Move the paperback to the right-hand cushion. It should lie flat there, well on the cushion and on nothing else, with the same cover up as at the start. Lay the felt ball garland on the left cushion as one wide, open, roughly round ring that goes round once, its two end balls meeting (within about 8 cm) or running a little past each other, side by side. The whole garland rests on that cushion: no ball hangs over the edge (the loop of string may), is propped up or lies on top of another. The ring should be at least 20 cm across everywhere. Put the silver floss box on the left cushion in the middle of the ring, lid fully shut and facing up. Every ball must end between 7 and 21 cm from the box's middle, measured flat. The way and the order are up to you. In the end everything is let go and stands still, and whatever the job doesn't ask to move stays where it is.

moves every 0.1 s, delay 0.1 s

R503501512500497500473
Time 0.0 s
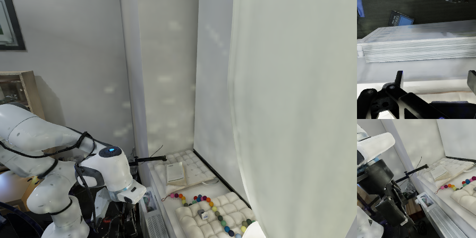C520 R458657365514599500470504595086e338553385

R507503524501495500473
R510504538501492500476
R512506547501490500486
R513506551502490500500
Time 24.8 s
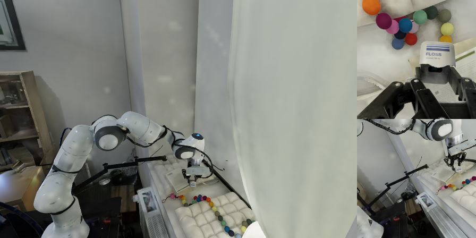C520 R523686465494599513400495493040e425573414

R514489537499513494490
R516490539499514494490
R517490545499515494490
R518491538499512494490
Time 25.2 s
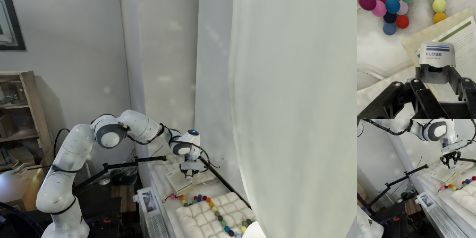C520 R520685476495599513400495507040e424573418

R519492541499513494490
R520493543499514494490
R520494548499516494490
R520494540499512494490
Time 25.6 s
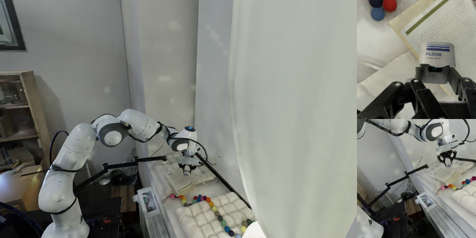C520 R517685487497599512402495520040e423574423

R520494543499512494490
R519493544499514494490
R519493549499515494490
R518493542499512495490
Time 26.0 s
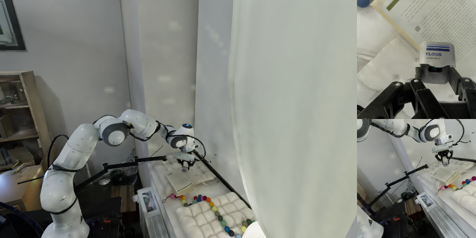C520 R516685499499599512406495533040e422577429

R517496544499511495490
R516499545499512495490
R515501548498513496490
R515499541498510496490
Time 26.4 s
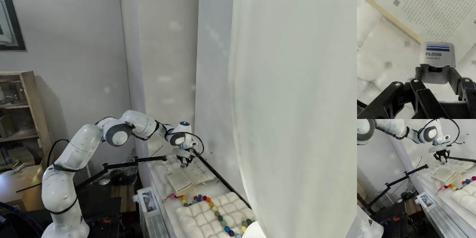C520 R514686510502599512411496545040e422581434

R515506540498507496490
R515513539498506496490
R515520541499505496490
R515516533499503496490
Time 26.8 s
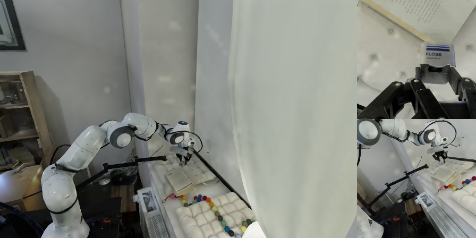C520 R512690521502599511414496552040e423588440

R515517530499502495490
R516515526499501495490
R517513524499501495490
R517507520499500495490
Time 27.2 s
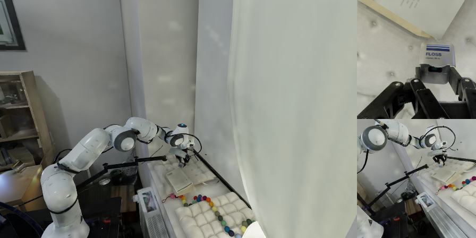C520 R511698527502599511416496554040e424596444

R517507516499500495490
R516506513499500495490
R515505511499500495490
R515502510499500495490
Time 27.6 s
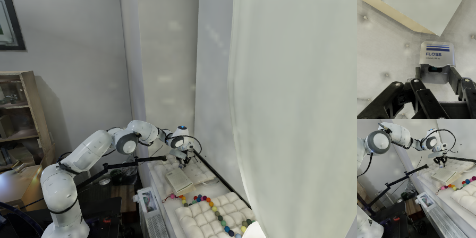C520 R512703530502599511416496554040e425601446

R515501510499500495490
R515500510499499495490
R515501510499499495490
R514502509499499495490
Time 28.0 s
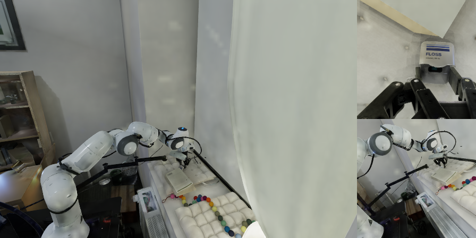C520 R512706530502599510416496554040e426603447

R514501509499499495490
R513500509499500495490
R513500508499500495490
R513500508499500495490
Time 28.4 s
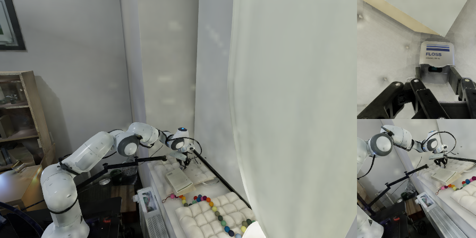C520 R512706530502599511416496554040e426604447

R513499508499499495490
R512499508499499495516
R512499508499499495516
R511499507500500495516
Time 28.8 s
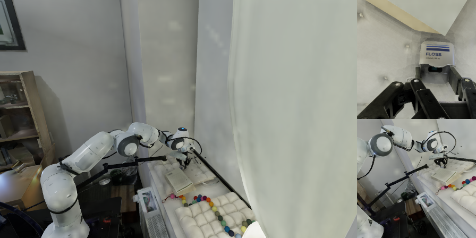C520 R513706531503599510416497554043e426605447

R510498507500500496510
R510493507501500497500
R508490505
R505491503
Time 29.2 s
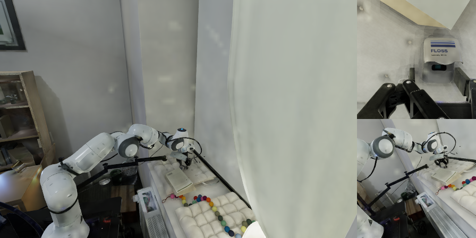C520 R515708532506599509416500554056e426608449

R501494500
R498498498
R497500497
R496501497
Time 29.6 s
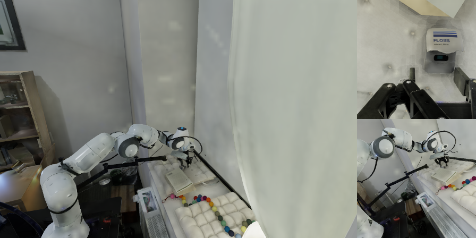C520 R516706533507599510416501554056e426608449

R496501497
R496501497
R496501497
R497500497
R497499498
R498498498
R498498499
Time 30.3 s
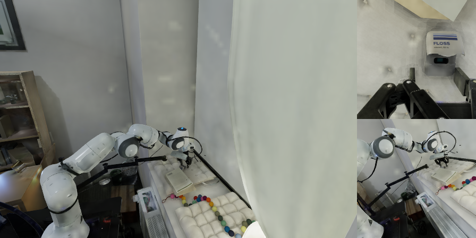C520 R516707533507599510416501554056e426608449

R498497499
R498497500
R498497500
R498498500
hold
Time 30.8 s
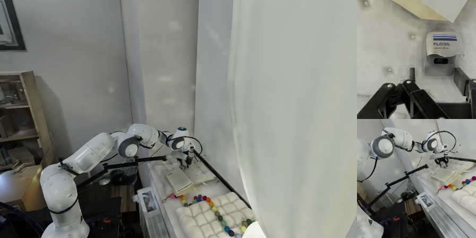C520 R516706532507599510416500554056e426607449

hold
hold
hold
R501490501
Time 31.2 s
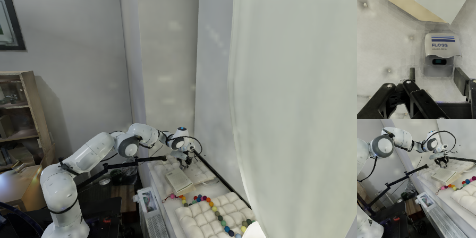C520 R515706532506599510416500554056e426606448

R501479501
R501468501
R500460500
R496468495500500500460
R493479490500500500460
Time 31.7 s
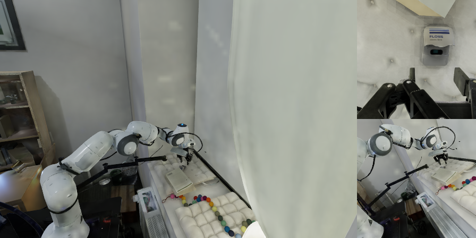C520 R516697533506599510416500554054e425603448

R493491490500500500460
R492499489500500500460
R494502490500500499467
R495502492501499499477
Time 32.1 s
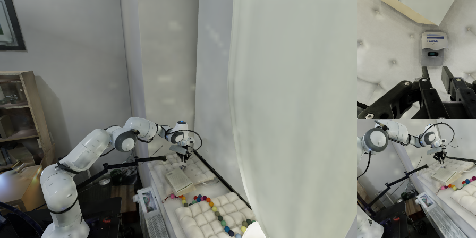C520 R513693530505599509416499554018e424597446

R497502493501499498487
R499503496
R501506498500499499500
R503507499
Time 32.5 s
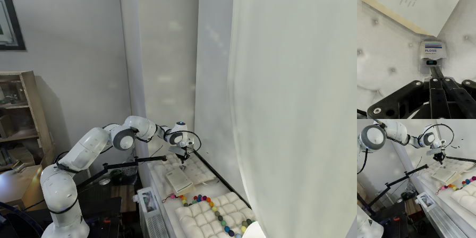C520 R511694527504600508416499554000e423594445

R505506501
R506504502
R506503503
R507503503
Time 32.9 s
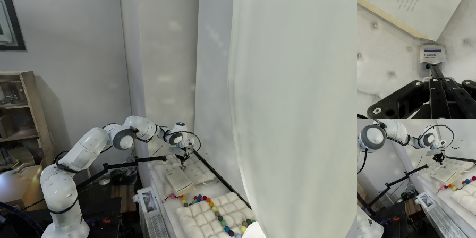C520 R510695526504600508416499554000e423593445

R507503503
R507503503
R506503503
R506503503
R504502502
R503501502
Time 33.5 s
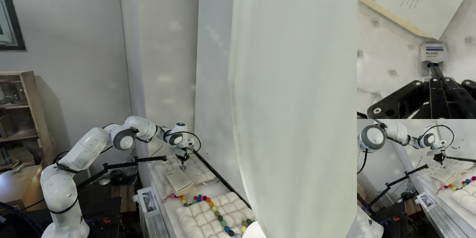C520 R511696527505600508416500554000e423594445

R503500502
R502499502
R502499501
hold
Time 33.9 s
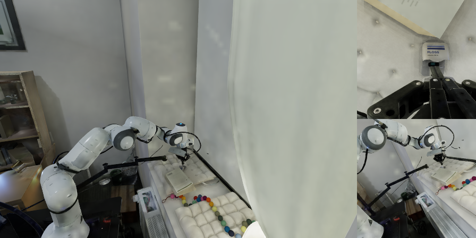C520 R512696527505599509416500554000e423594445

hold
hold
hold
hold
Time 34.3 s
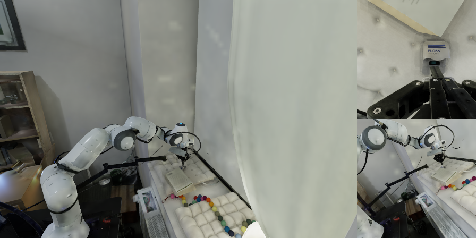C520 R512696527506599509416500554000e423595445

R495501497500501500500
R492502494500502500500
R491505493
R490507492500503500500
R491507494500503500500
R493507497
R496506500
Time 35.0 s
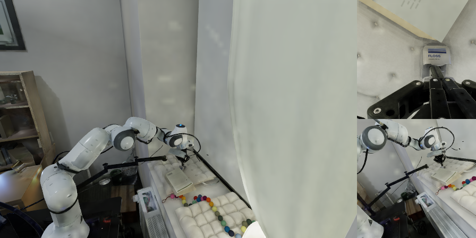C520 R511699526505599509416500554000e423595445

R498506502
R498505502
R500506504
R501507506
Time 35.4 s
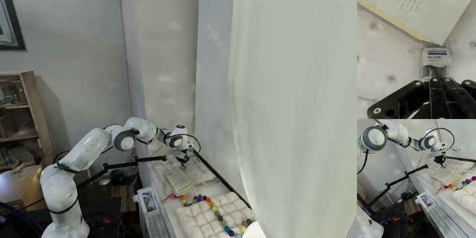C520 R511700526505600508416500554000e423595445

R501505506501503499500
R502506507501503499500
R502507508501503499500
R502505507500503499500
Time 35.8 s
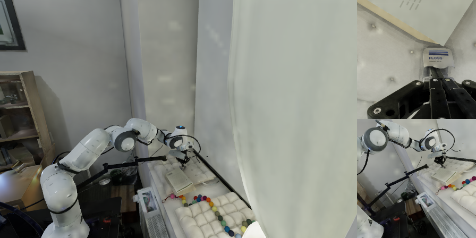C520 R511702527505600508416500554000e424597446

R501504506500503499500
R500502505500503500500
R499500504500503500500
R499500504500503500500
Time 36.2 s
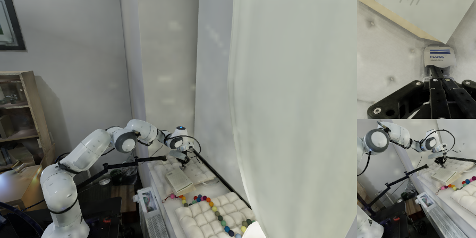C520 R512703527505599509416500554000e424598446

R498499503500503500500
R497500503
R498500502
hold
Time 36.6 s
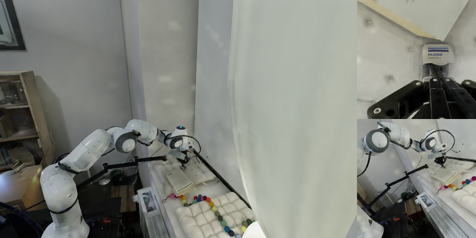C520 R512703528506599509417500555000e424599446

hold
R500500498
R501500498
R501500498
R501500498
hold
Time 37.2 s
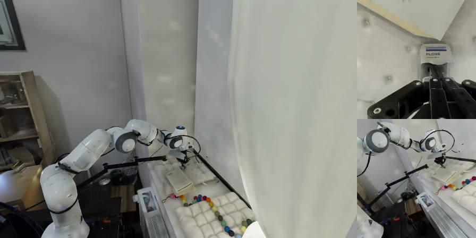C520 R512703529506599509417500556000e424599447

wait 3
R498490499
R498479499
R494476494
R490475489
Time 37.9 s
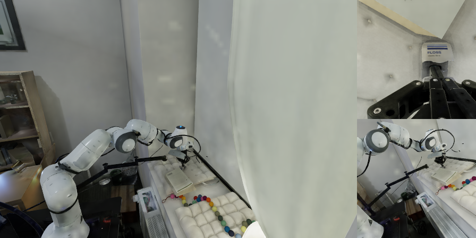C520 R512701529506599509417500556000e424598446

R486482484
R482489479
R482497481
R485501485
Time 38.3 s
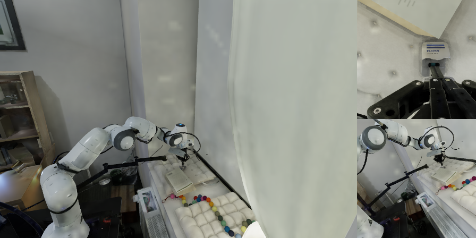C520 R511697527506599508417500556000e423594445

R490503490
R493504494
R496504497
R497505498
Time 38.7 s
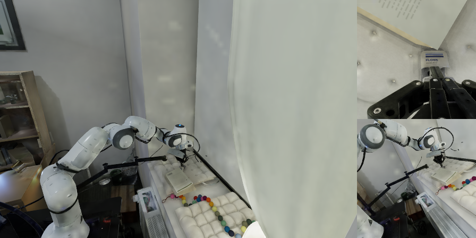C520 R510698525505600507417500556000e422593445

R498507500
R500509502
R500509503
R501511504
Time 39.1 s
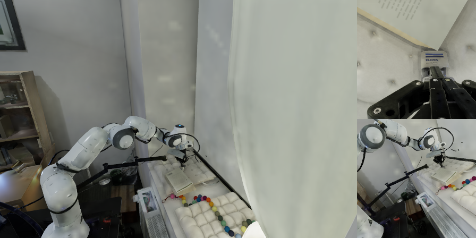C520 R510699525505600507417500556000e422593445

R502513506
R503515507
R504517508
R503516506
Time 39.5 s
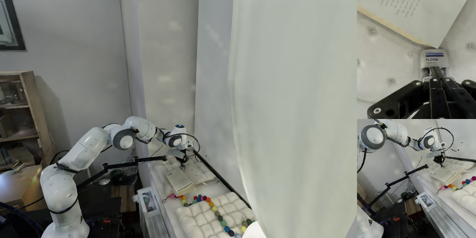C520 R510699526505600508417500556000e423594445

R502515504
R500514502
R500513501
R500509501
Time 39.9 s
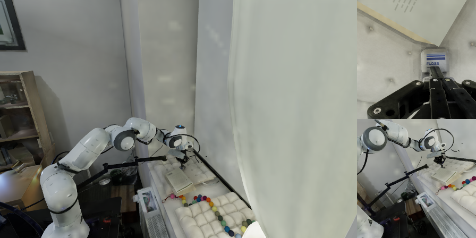C520 R510701526505600508417500556000e423596446

R501505502
R502501503
R502499503
R501498502
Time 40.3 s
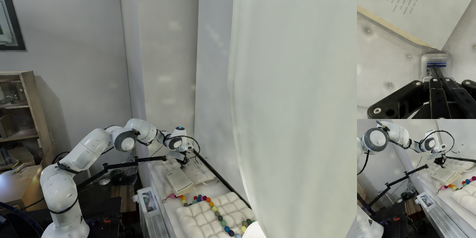C520 R511704526505600508417500556000e423597446

R500498501
hold
hold
hold
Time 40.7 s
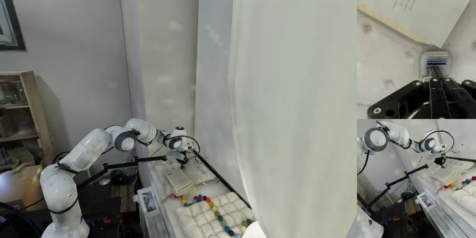C520 R511703527506599508417500556000e423597446

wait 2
R500500500
R500501500
R500503500
R501504501
R501504501
R501504500
R501504500
R501504500
R501504501
R501502501
R501501501
hold
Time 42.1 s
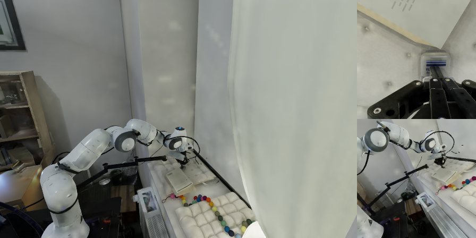C520 R511704527506599508417500556000e424597446

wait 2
R500489500
R500477500
R499464495502501500540
R496453488503502501540
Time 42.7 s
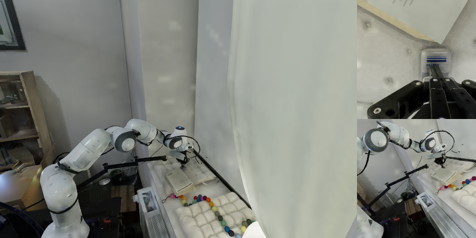C520 R512702528507599509417500556001e424597446

R490448469508508503540
R483449452512513505540
R476456444515517506534
R471463441517518506525
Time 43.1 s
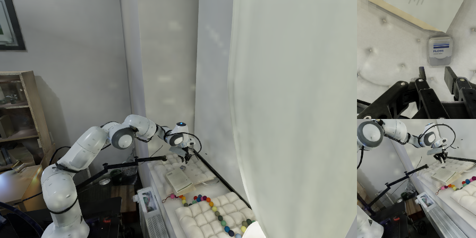C520 R515690524508598517421496562035e423588440

R468473451513514505516
R464480454514515505506
R464484457516517504500
R464488457518519504500
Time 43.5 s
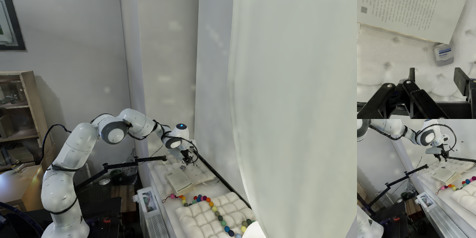C520 R514682511508595530432483572056e419574429

R465490454519520504500
R466491452518520504500
R467491452518520504500
R468491452518521504500
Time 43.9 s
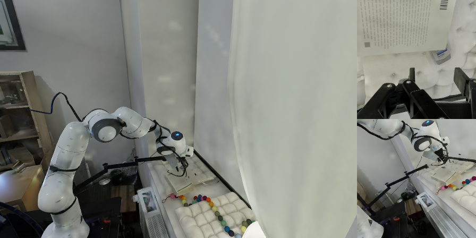C520 R509681502511587547448465578056e416566419

R468491453518521503500
R469492453517521503500
R470492454516520503500
R472492454516520503500
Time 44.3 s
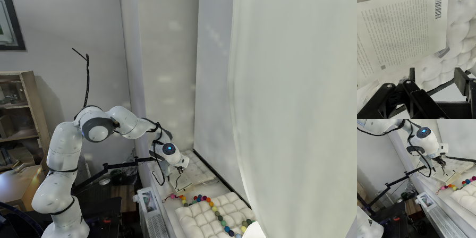C520 R505680491519577561466447578056e412561411

R473491455517521503500
R473491457518521503500
R473489459519520503500
R474489460520520502500
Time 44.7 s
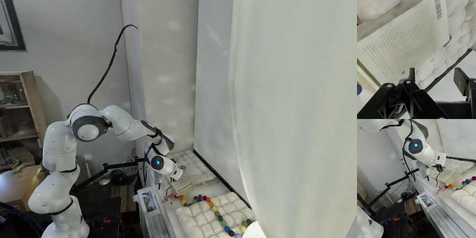C520 R501680480530567568485433573056e408557406

R475488461520520502500
R477494463520520501500
R480499464520521501500
R484508469519520501500
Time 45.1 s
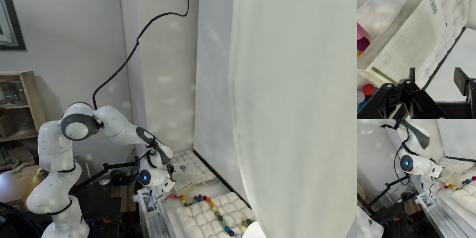C520 R496680470541555573501420560056e404555402

R487515472518520501500
R492525477517519501500
R495533481516519500500
R498528485513515500500
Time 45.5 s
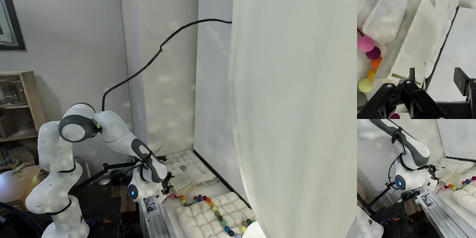C520 R493686464552544573512411545056e406556400

R500529487511513500500
R502525487509512500500
R503521488508512500500
R503518488507511500500
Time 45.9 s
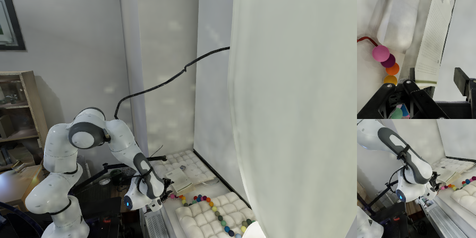C520 R493695463558537572518407533056e415561398

R503515488506510499500
R503512488504509499500
R504510488504508499500
R504509488503508499500
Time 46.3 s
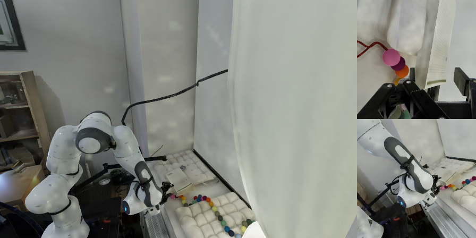C520 R493700463562534571521406527056e420565397

R504508488503508499500
R505508488503508499500
R504506488502507499500
R504504489501506499500
